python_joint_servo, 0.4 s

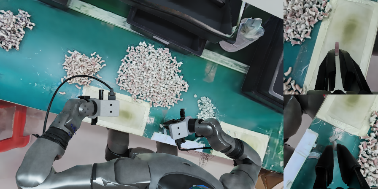R joints -39 -52 55 -45 3 44 60, 115 -16 65, -25 56 -79, 90 43 2, 7. L joints 44 82 14 -22 -27 -3 -44, 128 207 67, 16 -56 -81, -97 -26 -1, 7. Camera 162 241 735, 6 -20 -98, 27 -94 20
right.servo_j([-0.673, -0.901, 0.965, -0.793, 0.050, 0.771, 1.040])
right.gripper.move(0.007)
left.servo_j([0.767, 1.436, 0.236, -0.378, -0.468, -0.052, -0.772])
left.gripper.move(0.007)

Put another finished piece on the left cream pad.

right.servo_j([-0.893, -0.576, 1.212, -0.675, -0.059, 0.874, 1.112])
right.gripper.move(0.002)
left.servo_j([0.767, 1.434, 0.238, -0.380, -0.468, -0.052, -0.772])
left.gripper.move(0.001)
